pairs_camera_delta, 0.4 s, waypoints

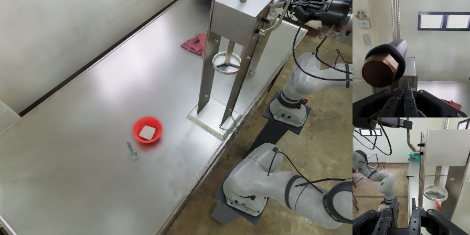R 496 -414 917, -61 78 -14, -77 -54 34, 30. L 363 -363 710, -77 -43 48, 62 -67 40, 0. Camera 1198, -1 -52 -85

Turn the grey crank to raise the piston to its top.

R: position x=+0 y=+0 z=+0 rotation rx=+0.0 ry=-0.1 rz=+0.0 grip=+1 | L: position x=-36 y=+37 z=-29 rotation rx=+0.0 ry=-0.8 rz=-0.3
